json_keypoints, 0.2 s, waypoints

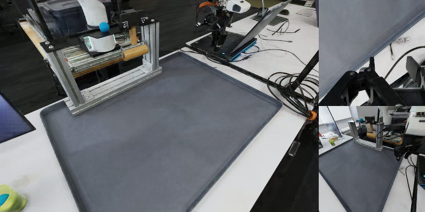R 545 340 142, -1 1 -100, -76 66 1, 52. Camera 920 -361 487, -52 47 -72, 66 75 1
{"arm": {"points": [546.2, 339.4, 262.3, 572.0, 316.5, 141.8, 517.5, 363.8, 142.8]}}

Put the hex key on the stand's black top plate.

{"arm": {"points": [552.0, 376.4, 235.6, 581.0, 354.8, 115.7, 522.4, 396.5, 115.6]}}
